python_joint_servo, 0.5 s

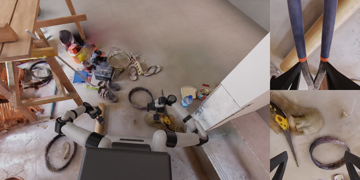R joints -35 67 -31 -125 -21 -51 -90, 360 -178 338, 1 1 -100, 4 100 1, 89. L joints -73 62 -100 -86 -24 -21 -40, 346 323 198, -1 0 -100, -68 73 1, 38. Camera -107 -7 1415, 52 0 -85, 4 -100 3
right.servo_j([-0.604, 1.165, -0.539, -2.186, -0.361, -0.891, -1.577])
right.gripper.move(0.089)
left.servo_j([-1.266, 1.089, -1.748, -1.498, -0.420, -0.373, -0.696])
left.gripper.move(0.038)

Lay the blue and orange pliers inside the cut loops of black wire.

left.servo_j([-1.399, 1.279, -1.723, -1.487, -0.204, -0.413, -0.850])
left.gripper.move(0.000)
